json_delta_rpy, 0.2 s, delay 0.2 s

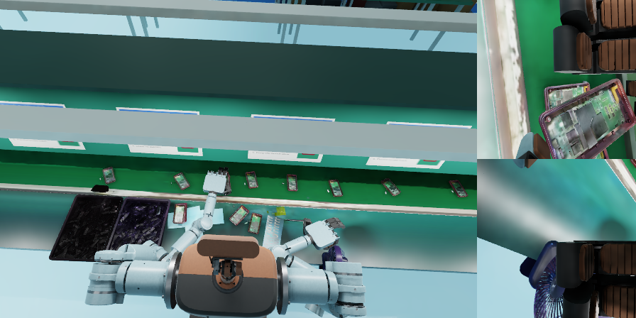R 276 -418 130, -2 -3 -100, -3 100 -3, 145, tips -79 -43 124, -126 -204 92, -101 -217 86, -14 -82 62, 5 -92 53. L 546 62 81, 11 -4 -99, 96 26 9, 107, tips -71 59 116, -105 186 106, -75 187 108, -12 83 61, 8 92 53. Camera -143 -18 1338, 57 0 -82, 4 -100 3

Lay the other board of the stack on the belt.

{"left": {"position": {"x": 11.3, "y": 19.4, "z": -16.3}, "rotation": {"roll": 2.3, "pitch": 3.9, "yaw": -2.3}, "grip": 0.67}}
